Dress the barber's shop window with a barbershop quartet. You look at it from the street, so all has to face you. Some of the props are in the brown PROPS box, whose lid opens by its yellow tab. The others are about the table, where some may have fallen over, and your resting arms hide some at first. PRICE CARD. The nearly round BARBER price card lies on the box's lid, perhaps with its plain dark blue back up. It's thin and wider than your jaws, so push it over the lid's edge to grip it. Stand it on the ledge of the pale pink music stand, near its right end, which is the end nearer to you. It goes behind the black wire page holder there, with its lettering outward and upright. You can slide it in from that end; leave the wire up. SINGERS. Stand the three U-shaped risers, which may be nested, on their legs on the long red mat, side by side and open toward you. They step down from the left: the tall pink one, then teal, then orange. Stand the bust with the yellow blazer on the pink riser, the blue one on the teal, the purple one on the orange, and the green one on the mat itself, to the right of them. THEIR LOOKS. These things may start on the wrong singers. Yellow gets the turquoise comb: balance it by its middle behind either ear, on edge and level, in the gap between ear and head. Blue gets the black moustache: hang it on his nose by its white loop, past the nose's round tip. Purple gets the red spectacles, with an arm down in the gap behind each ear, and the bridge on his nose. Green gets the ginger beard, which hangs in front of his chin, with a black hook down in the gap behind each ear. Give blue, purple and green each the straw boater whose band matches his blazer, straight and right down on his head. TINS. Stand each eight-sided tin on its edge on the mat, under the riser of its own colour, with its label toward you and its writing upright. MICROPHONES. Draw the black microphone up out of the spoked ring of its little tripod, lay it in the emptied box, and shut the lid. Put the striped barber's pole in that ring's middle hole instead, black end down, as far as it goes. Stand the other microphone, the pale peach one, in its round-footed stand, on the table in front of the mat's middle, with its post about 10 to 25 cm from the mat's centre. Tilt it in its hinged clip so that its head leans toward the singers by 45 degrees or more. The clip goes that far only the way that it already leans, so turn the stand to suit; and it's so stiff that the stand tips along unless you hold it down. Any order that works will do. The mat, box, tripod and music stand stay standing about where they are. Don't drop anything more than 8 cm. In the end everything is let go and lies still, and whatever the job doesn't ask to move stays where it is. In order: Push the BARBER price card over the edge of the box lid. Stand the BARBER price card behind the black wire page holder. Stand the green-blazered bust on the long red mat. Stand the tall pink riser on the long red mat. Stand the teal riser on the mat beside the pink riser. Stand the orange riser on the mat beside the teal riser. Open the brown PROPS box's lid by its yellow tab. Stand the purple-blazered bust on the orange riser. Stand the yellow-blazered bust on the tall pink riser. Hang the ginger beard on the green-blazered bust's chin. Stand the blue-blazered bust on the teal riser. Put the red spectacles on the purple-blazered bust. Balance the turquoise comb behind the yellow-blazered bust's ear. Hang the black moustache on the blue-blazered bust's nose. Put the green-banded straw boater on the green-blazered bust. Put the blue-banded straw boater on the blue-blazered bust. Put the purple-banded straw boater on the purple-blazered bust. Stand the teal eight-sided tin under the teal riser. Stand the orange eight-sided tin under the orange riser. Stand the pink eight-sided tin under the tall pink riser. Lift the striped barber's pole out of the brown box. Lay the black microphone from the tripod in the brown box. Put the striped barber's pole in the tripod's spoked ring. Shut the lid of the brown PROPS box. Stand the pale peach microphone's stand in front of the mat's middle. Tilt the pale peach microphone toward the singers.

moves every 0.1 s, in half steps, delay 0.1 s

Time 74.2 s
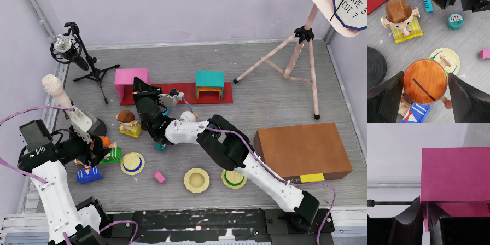C560 R452707420492499600501600501005 L432695352557551565575500434056

R507514504
R507514504
R507510504
R505508503
R505506503
R505506503
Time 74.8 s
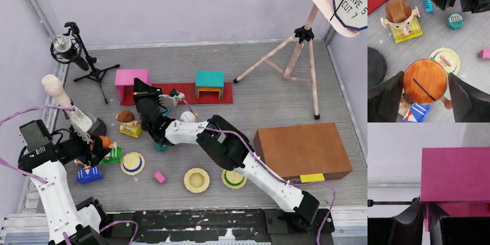C560 R452708420492499600501600501005 L432695352557551565575500434056

R505506503
R504508501
R503508499
R499506497
R498508499
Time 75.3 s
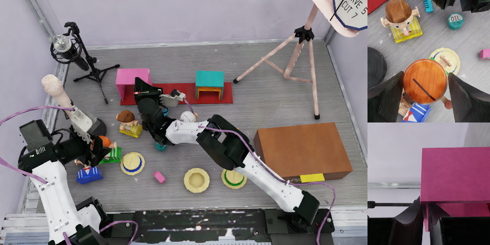C560 R453708421493498600499600502005 L432695352557551565575500434056

R498508499
R498506499
R500506500
R498508499
R498508499
R498506499
R498506499
R498506499
R498506499
R498506499
R498506499
R498506499
R500506500
R500506500
R500506500497500498540
R500506500497500498540
R500504500498500499540
R500488500502502504540
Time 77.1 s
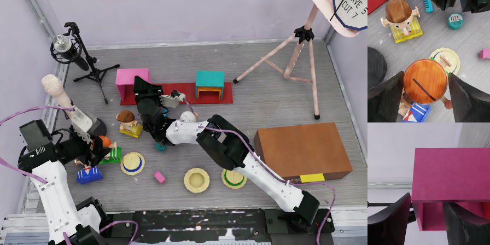C560 R453711421492502600504600499045 L432695352557551565575500434056

R500480500504502508540
R500480500504502508529
R501480503504502508506
R501480503504502508500
R501480503504502508500
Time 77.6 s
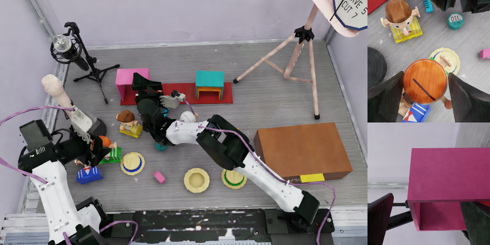C560 R453711421492502600503600499086 L432695352557551565575500434056

R499482502504500505500
R499484502
R499488502
R499490502
R500462478504502508500
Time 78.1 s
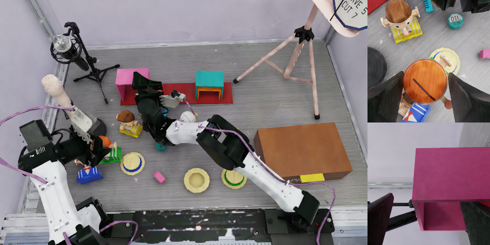C560 R453710421492500600501600500086 L432695352557551565575500434056

R503434456508502513500
R511426433507504512500
R515418414506504509500
R510404427503500499500
R507400450501496488500
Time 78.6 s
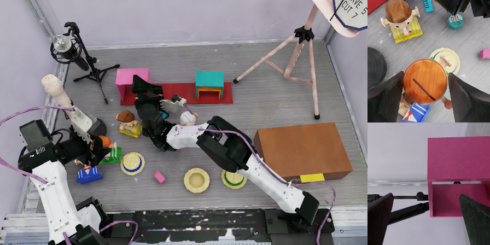C560 R453703411492498600497600502086 L432695352557551565575500434056

R525398488507490478500
R541410511517486468500
R547444517517484461500
R542468513517484461500
R534480503515482460500
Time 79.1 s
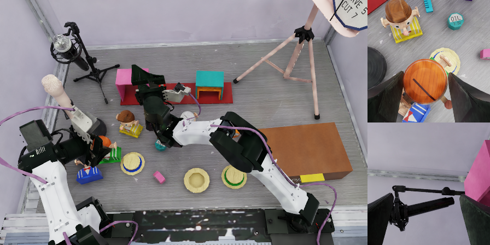C560 R460687413487491599507599510086 L432695352557551565575500434056

R528476495515478460500
R530464491518474459500
R537454496521472458500
R549448502525470456500
R553448504526466455500
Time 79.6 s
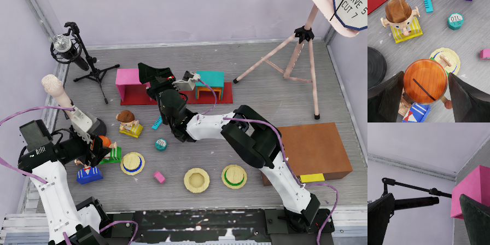C560 R466685414475490596526595517086 L432695352557551565575500434056

R550454497527462453500
R544458491527460453500
R542468487528456454500
R543478486527456453500
R546490485527454453500
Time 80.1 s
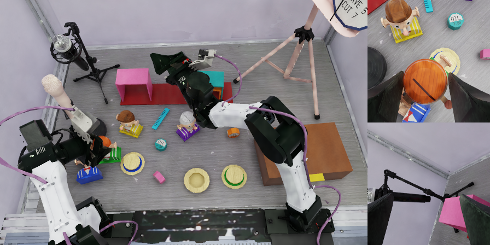C560 R479676418453484587543582538086 L432695352557551565575500434056

R547498483527454453500
R544506481527452453500
R543514478526452455500
R544524477526452455500
R546528475525452456500
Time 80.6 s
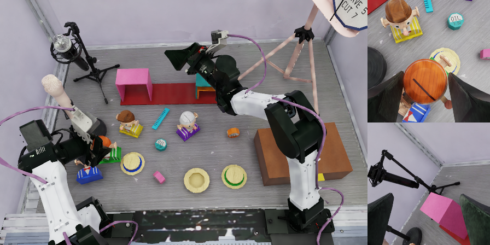C560 R490674422432485572549564559086 L432695352557551565575500434056

R546532475526452457500
R544530477530452460500
R543530478533452462500
R540532483534452463500
R538544487534454463500
